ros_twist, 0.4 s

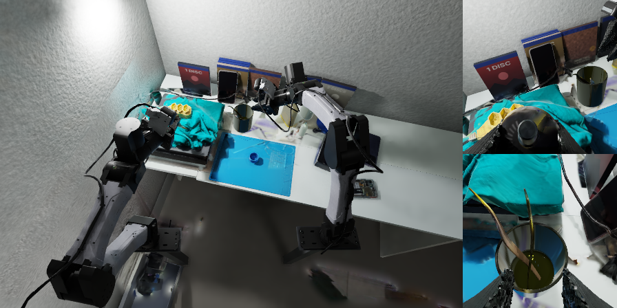R 473 -68 155, 21 78 -59, 97 -23 4, 37. L 311 204 290, 85 -44 -28, -51 -84 -22, 31. Camera -160 31 946, 47 -1 -88, -1 -100 0

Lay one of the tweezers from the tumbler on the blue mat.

right_twist: {linear: {x: 0.025, y: 0.038, z: -0.016}, angular: {x: 0.04, y: -0.07, z: 0.17}}
right_gripper: {position: 0.028}
left_twist: {linear: {x: 0.000, y: 0.000, z: 0.000}, angular: {x: 0.00, y: 0.00, z: 0.00}}
left_gripper: {position: 0.028}
